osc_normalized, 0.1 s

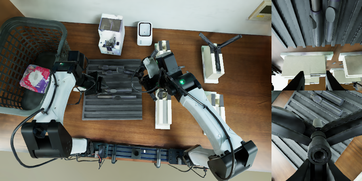R 307 4 226, 24 58 -78, 63 -70 -33, 19. L 278 174 163, 4 -56 -83, 100 4 2, 24. Camera 51 20 897, 30 2 -95, 7 -100 1

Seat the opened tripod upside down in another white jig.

[0.080, -0.042, 0.007, -0.031, -0.004, -0.056, 1.00, 0.004, -0.002, -0.024, 0.054, -0.011, 0.005, 0.51]
